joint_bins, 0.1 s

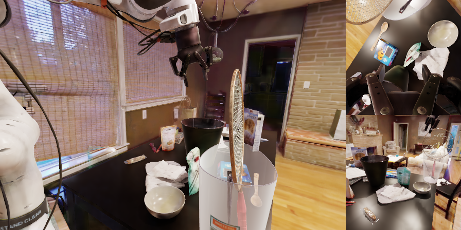R joints -16 -20 -12 -113 1 111 97, 467 -246 528, 33 -5 -94, -78 55 -30, 66. Camera -6 -596 531, 71 68 -20, 70 -72 2

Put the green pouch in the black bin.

129 129 131 125 126 131 127 190
